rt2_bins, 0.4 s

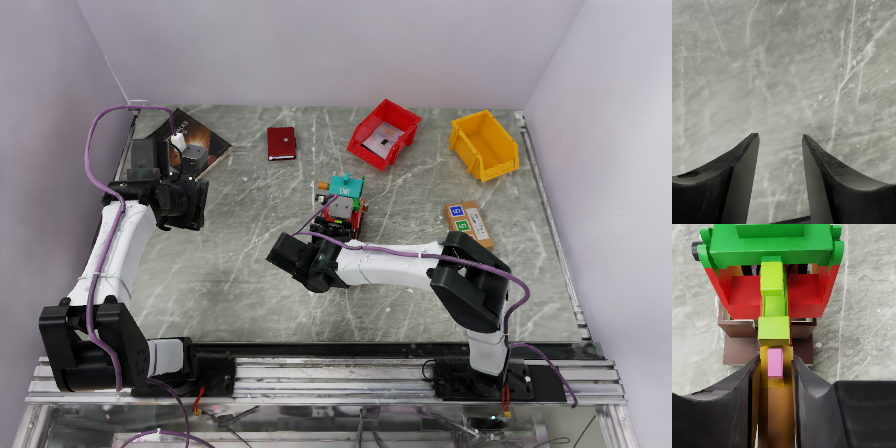R 284 -2 93, 87 -23 -43, -22 -97 6, 24. L 297 303 150, 54 -14 -83, -24 -97 0, 37. Camera -200 28 953, 52 -3 -85, 0 -100 3

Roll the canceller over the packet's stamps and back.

0 128 128 119 128 129 128 255 128 128 128 128 128 128 148
